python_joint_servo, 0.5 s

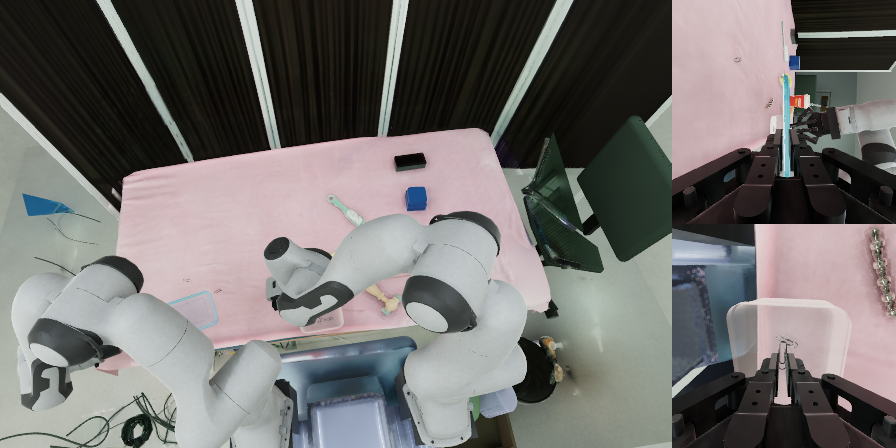R joints 2 12 50 -143 -8 134 -79, 235 70 75, -21 -20 -96, 98 3 -22, 7. L joints 44 41 30 -115 -45 66 41, 235 513 113, 30 -94 -16, 5 -15 99, 6. Camera -114 18 1243, 48 -3 -88, -11 -99 -2
right.servo_j([0.026, 0.201, 0.864, -2.493, -0.147, 2.330, -1.381])
right.gripper.move(0.007)
left.servo_j([0.774, 0.723, 0.531, -2.003, -0.780, 1.150, 0.707])
left.gripper.move(0.006)

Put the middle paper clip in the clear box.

right.servo_j([0.050, 0.261, 0.816, -2.530, -0.251, 2.411, -1.303])
right.gripper.move(0.000)
left.gripper.move(0.000)
